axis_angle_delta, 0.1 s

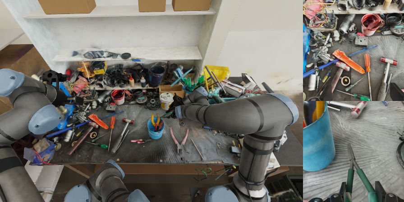R 546 -129 65, -9 69 -71, 99 12 -1, 47. L 370 370 421, 47 1 -88, 2 -100 0, 87. Camera -42 -29 923, 65 2 -76, 1 -100 -2

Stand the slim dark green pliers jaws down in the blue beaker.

right position: -0.2 -0.4 2.8; rotation: 0.27 -0.96 -0.03 0.3; gripper: 0.7
left gripper: 8.8
